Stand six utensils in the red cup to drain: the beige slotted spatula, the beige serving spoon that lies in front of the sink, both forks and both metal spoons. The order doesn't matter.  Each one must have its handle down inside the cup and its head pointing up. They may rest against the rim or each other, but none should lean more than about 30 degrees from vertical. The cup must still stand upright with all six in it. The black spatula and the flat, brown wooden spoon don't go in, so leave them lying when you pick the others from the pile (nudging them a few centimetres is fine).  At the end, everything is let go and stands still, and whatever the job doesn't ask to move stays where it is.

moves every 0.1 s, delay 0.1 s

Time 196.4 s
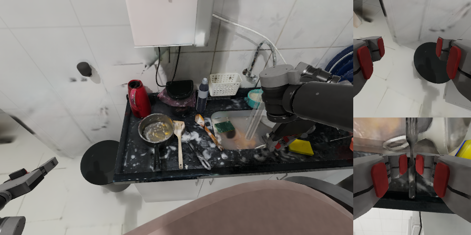C551 R623694352500600499599500514022e571586324 L341689326468568566590500543106e396623201 E476552

R499502501500500500495
R500501500500500500496
R500501500500500500495
R499501500500500500505
hold
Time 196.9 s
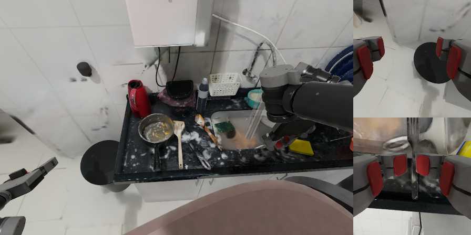C551 R623694352500600500599500514011e571586324 L341689326468568566590500543106e396623201 E476552

hold
hold
hold
hold
R500500500500500500508
R500499501500500500508
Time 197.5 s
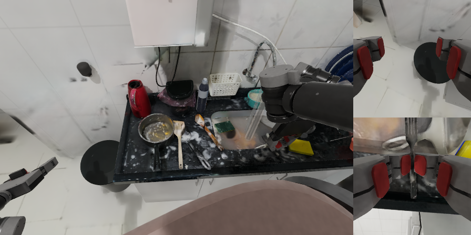C551 R623694352500600500599500514012e571586324 L341689326468568566590500543106e396623201 E476552

R500497501500500500512
R500497500500500500510
R501498497500498500505
R502498494
R501500496
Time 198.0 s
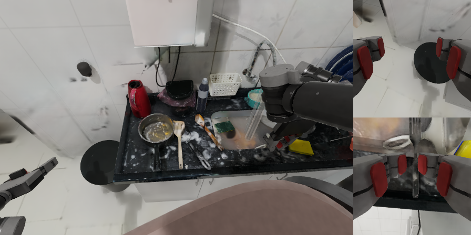C551 R624693351500600500599500515024e570586324 L341689326468568566590500543106e396623201 E476552

R501503499
R500503500
hold
hold
hold
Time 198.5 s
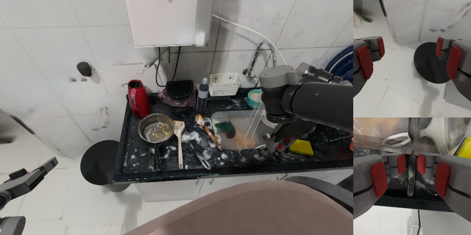C551 R624694350500600500599500516029e570587324 L341689326468568566590500543106e396623201 E476552

hold
hold
R500501501500503500500
R500501502500508500500
R500500502500505500500
R500501501
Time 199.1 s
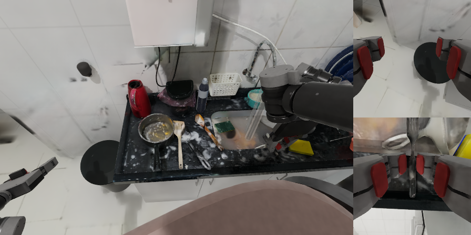C551 R624694351500600499600500509026e570586324 L341689326468568566590500543106e396623201 E476552

hold
hold
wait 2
R500500500500500500495
R500501500500500500495
R500501500
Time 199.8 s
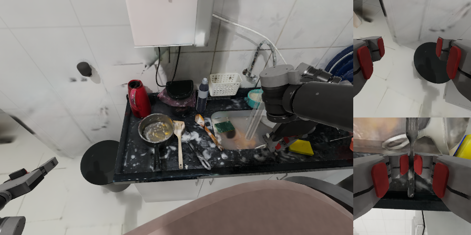C551 R623694351500600499600500509021e571586324 L341689326468568566590500543106e396623201 E476552

R500500500
R500500501500500500492
R500500500500500500492
hold
R500500501
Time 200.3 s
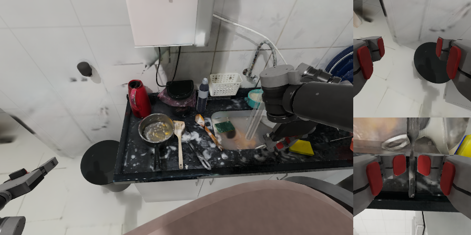C551 R624694351500600500600500509014e571587324 L341689326468568566590500543106e396623201 E476552

hold
hold
hold
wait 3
R499499500500499500500
R498498500500497500500
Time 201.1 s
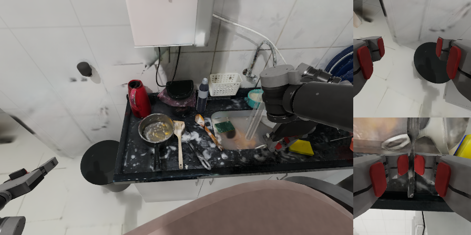C551 R624694351500600499600500509014e571587324 L341689326468568566590500543106e396623201 E476552

R496498500500494500500
R493498499500491500500
R492498498500489500500
R492499498500489500500
R496500499500494500500
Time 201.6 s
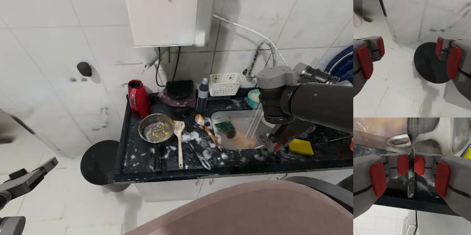C551 R621694350500600500597500524014e568587323 L341689326468568566590500543106e396623201 E476552

hold
hold
hold
R498498501503498501500
R497496502506496502500
R493495502506490503500
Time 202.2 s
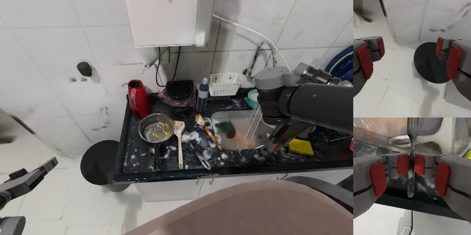C551 R620693351499600503595500530014e567587322 L341689326468568566590500543106e396623201 E476552

R490495502506484503500
R487496499505477503500
R485496497504471502500
R486497495503469501500
R486498494501467501500
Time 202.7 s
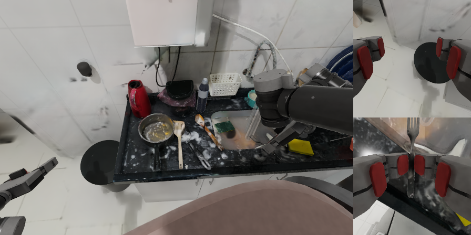C551 R613691350490599510574500567014e566588321 L341689326468568566590500543106e396623201 E476552

R488500492500469501500e505513494
R491501490500472500500e504514492
R495502490499477498500
R496503492499482498500
R497503494499489498500
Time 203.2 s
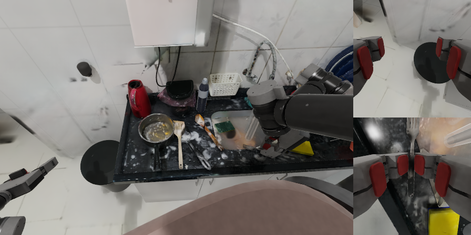C551 R608691346487599504530500595014e567593318 L341689326468568566590500543106e396623201 E476552

R499503496499495497500
R499502499500497498500
R499502500
R500501500500500500510
R500500499500500500510
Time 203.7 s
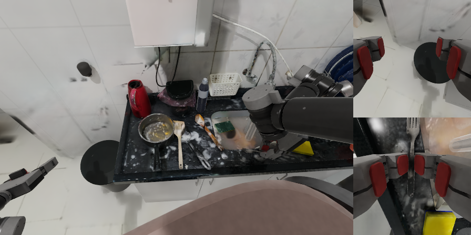C551 R607692344489599502522500598018e565595316 L341689326468568566590500543106e396623201 E476552

R500499500500500500512
R500499500500500500512
R496500500499500497500
R492500501499500494500
R488499502499500494500
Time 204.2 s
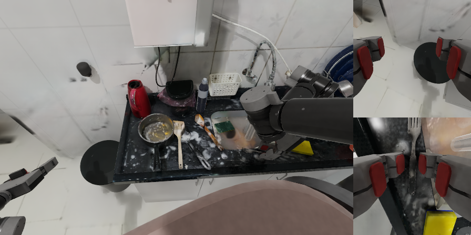C551 R607692344493600501522501598033e562594315 L341689326468568566590500543106e396623201 E476552

R488499502498500494500
R493500502499499496500
R497500501
hold
hold
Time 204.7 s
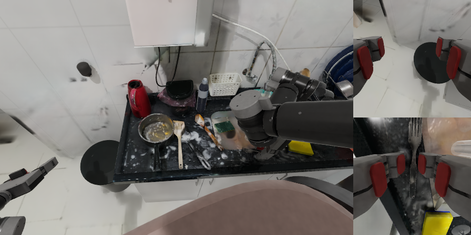C551 R603693345500600499522501598031e555593311 L341689326468568566590500543106e396623201 E476552

hold
hold
R502501500500502500500
R505502501500504500500
R504503501
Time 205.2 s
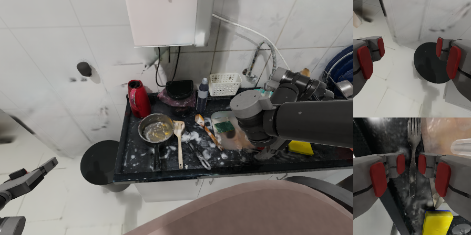C551 R604693345500600499524501597033e555593311 L341689326468568566590500543106e396623201 E476552

R503504500500502500500
R501503500
R500502500
R500502500
hold
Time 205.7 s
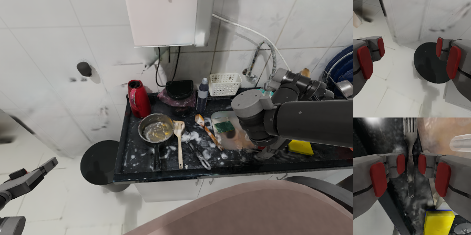C551 R605694346500600500526500597032e556594311 L341689326468568566590500543106e396623201 E476552

R500501500500500500495
hold
R500501500500500500491
R500501499500500500492
R500501499500500500496
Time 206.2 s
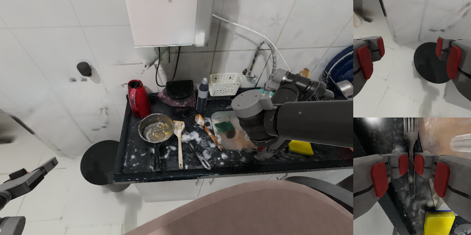C551 R605694346500600500526500597017e556594311 L341689326468568566590500543106e396623201 E476552

R499501500500500500495
R499500500500500500506
hold
R500499500
R500497500
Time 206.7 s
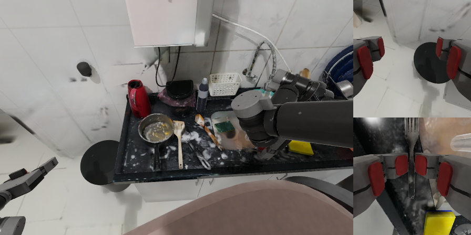C551 R605695346501600500526500597011e556594311 L341689326468568566590500543106e396623201 E476552

R500495500
R500493501
R500492500
R500492500
R500495501
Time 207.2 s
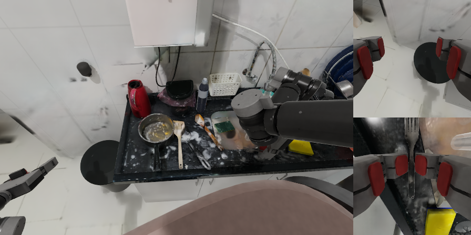C551 R605692345500600499527501596011e556593311 L341689326468568566590500543106e396623201 E476552

hold
hold
hold
R502491499
R503481498
R512472503504504502500
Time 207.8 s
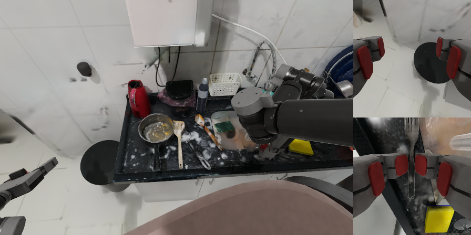C551 R605689344500600499526501597011e557592313 L341689326468568566590500543106e396623201 E476552

R521466506507507503500
R535463511513513504500
R545462516518519506500
R550461517518521506500
R550461516518520506500e555490520
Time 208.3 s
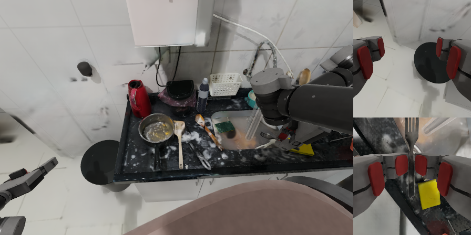C551 R622670349494598521547484587011e570586323 L341689326468568566590500543106e396623201 E476552

R549461516519520506500e557488515
R551461514518521506500
R547463520519522507500
R544465526521522507500
R537469533521522507500
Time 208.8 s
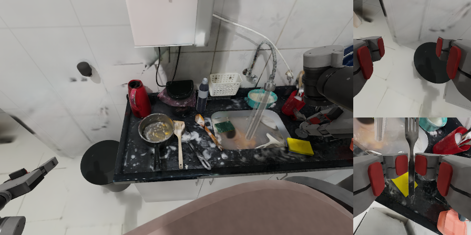C551 R647649360499583556579466552011e596577331 L341689327468568566590500543106e396623201 E476552

R531473538521523508500
R522478543522522508500
R518481547521522507500
R513484550521522508500
R509486553521521508500
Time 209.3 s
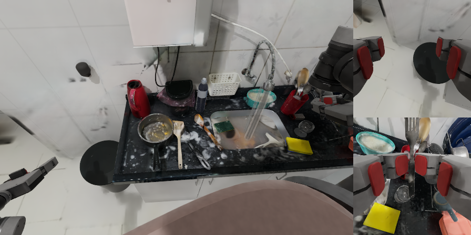C551 R662637383520555581594467498011e594567334 L341689326468568566590500543106e396623201 E476552

R510488552521521508500
R511490551522521508500
R514497543520520508500e477502498
R516502537518518508500
R512503526513513505500
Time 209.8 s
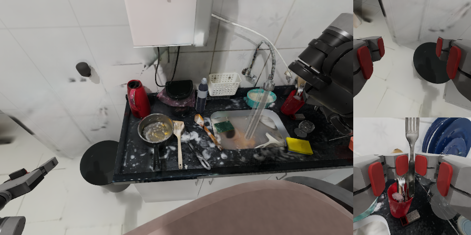C551 R671631410550525583587491451011e579562334 L341689326468568566590500543106e396623201 E476552

R508503517508508504500
R504502509504504502500
R500500503
hold
hold
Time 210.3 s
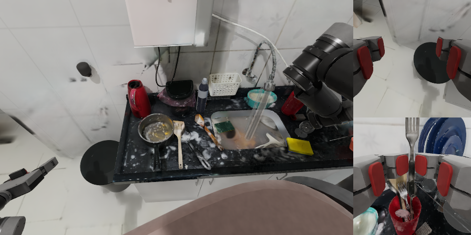C551 R675631416558519579581501441011e578565333 L341689326468568566590500543106e396623201 E476552

hold
R500507499498500501500
R500515497497500503500
R500520496497500503500
R500523496496500503500
R500528498
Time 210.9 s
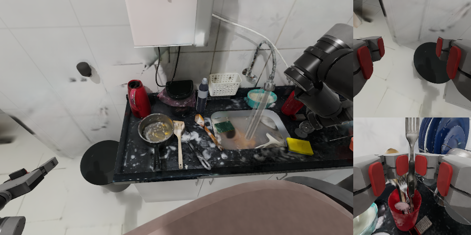C551 R675638415557524579581501441011e579567333 L341689326468568566590500543106e396623201 E476552

R500531500
R500533498
R500531499
R500523499
R500515499
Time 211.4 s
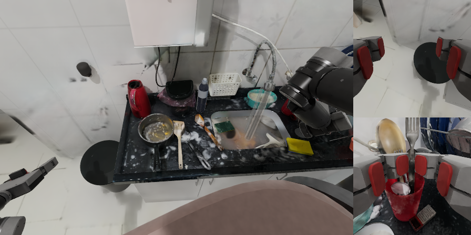C551 R674654415557526578581501441011e581578331 L341689326468568566590500543106e396623201 E476552

R501507500
hold
R500499500500500500528
R500499500500500500528
R500500500500500500507
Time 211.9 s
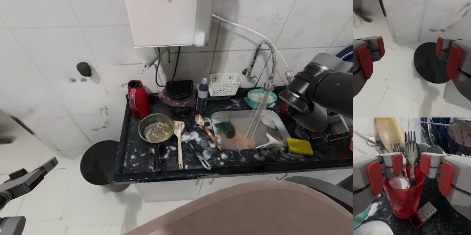C551 R675657415557526578581501441036e581581330 L341689326468568566590500543106e396623201 E476552

hold
R495495493499500501500
R489491485498500501500
R485487480496500503511
R483485477494500504511
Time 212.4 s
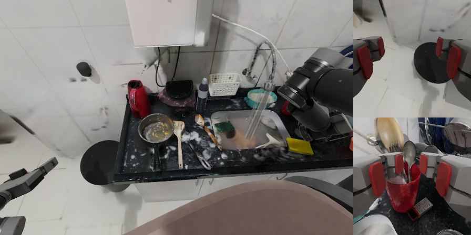C551 R672655409556530577581500441041e579576331 L341689326468568566590500543106e396623201 E476552

R486486481494500504516
R489489486495500504517
R495493494498500502500
R499498499
hold
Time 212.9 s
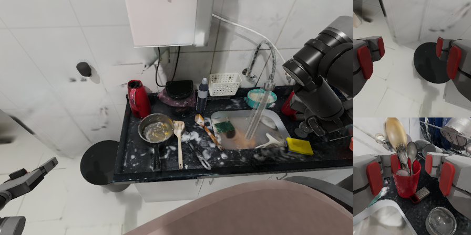C551 R666650403554539575581501441059e575561333 L341689326468568566590500543106e396623201 E476552

hold
hold
hold
hold
hold
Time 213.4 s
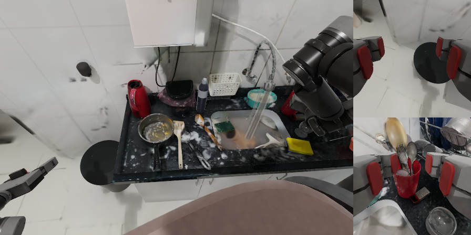C551 R666650403554539575581501441060e575561333 L341689326468568566590500543106e396623201 E476552

hold
hold
hold
hold
hold
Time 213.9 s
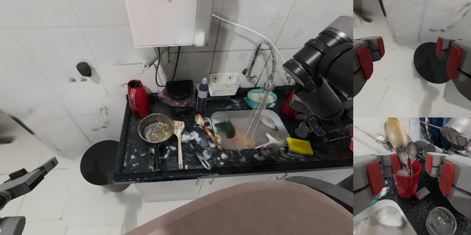C551 R666650403554539575581501441061e575561333 L341689326468568566590500543106e396623201 E476552

hold
hold
hold
R495496493
R490491487
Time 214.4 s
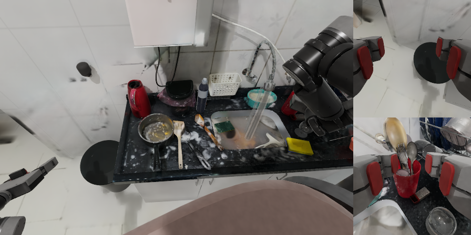C551 R666650402554539575581500441060e575560333 L341689326468568566590500543106e396623201 E476552

R480493480496499502500
R471495475493497503500
R459499470489494504500
R450505466485491506500
R445505466484491507500
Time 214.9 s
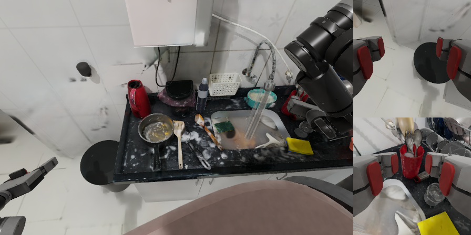C551 R649649387546553571585497447060e569546331 L341689326468568566590500543106e396623201 E476552

R445505465484491506500
R444504467484491507500
R445504467484491507500
R443504471485490507500
R441506472485491506500
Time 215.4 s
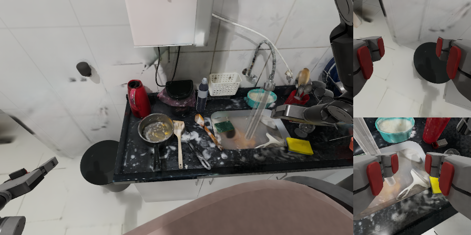C551 R620653367526578556593494465060e569518319 L341689326468568566590500543106e396623201 E476552

R439506477487492506500
R436507480487492506500
R436509483488492506500
R436510486489493506500
R434511489489494505500
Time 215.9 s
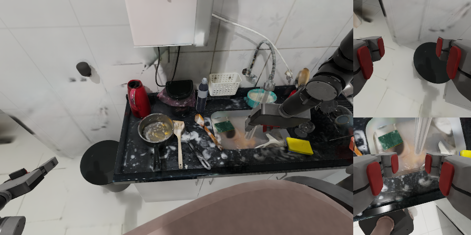C551 R586657355510592537598497481060e578503309 L341689326468568566590500543106e396623201 E476552

R433512490489494505500
R434513491490494505500
R435514492490494504500
R435514492490494504500
R435514491490495504500
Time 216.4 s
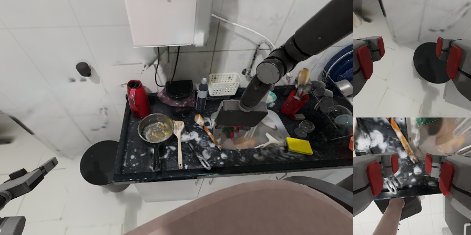C551 R550664351499598518600502493060e577510317 L341689326468568566590500543106e396623201 E476552

R435514492490495504500e472528514
R435514492490495504500e470531512
R448519496493496503500
R459523501496497502500
R474521502
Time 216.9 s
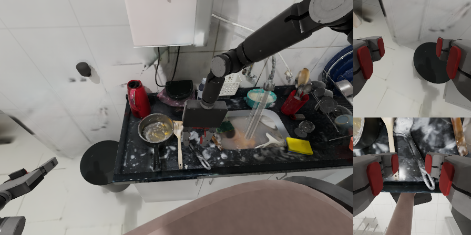C551 R519673348492600502600508500060e565525325 L341689326468568566590500543106e396623201 E476552

R484517503
R493509501
R498502500
hold
hold
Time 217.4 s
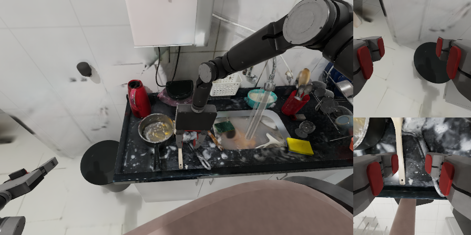C551 R513679349492600500600508501060e559534326 L341689326468568566590500543106e396623201 E476552

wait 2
R496501502500501500486
R491503504500501500486
R486505506500501500487
R484507508500501500490
R485509507
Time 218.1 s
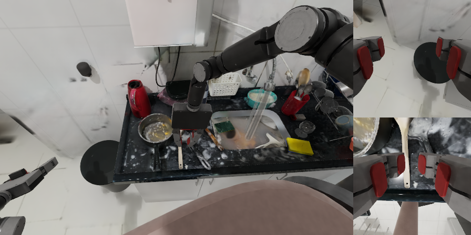C551 R508680351492600501600508500032e557537326 L341689326468568566590500543106e396623201 E476552

R487511505500501500500
R492510503
R496508502
R499504501
hold
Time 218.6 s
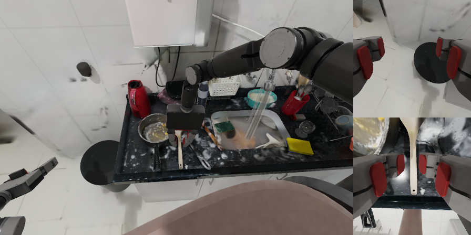C551 R504684354492600501600508498034e553545326 L341689326468568566590500543106e396623201 E476552

hold
hold
hold
hold
hold
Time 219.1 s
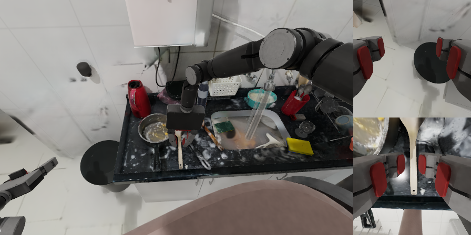C551 R503684353492600501600508498033e553545326 L341689326468568566590500543106e396623201 E476552

hold
hold
hold
R501504499501499500500
R501508499
R501510498501499500500
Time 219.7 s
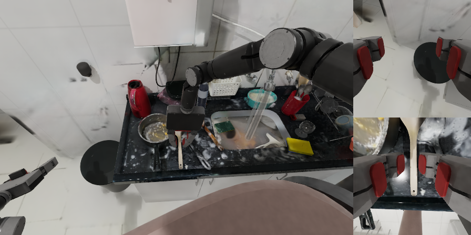C551 R503685353491600501600509499033e553545326 L341689326468568566590500543106e396623201 E476552

R501511499
R501509499
R500508499
R500507500
R500505500
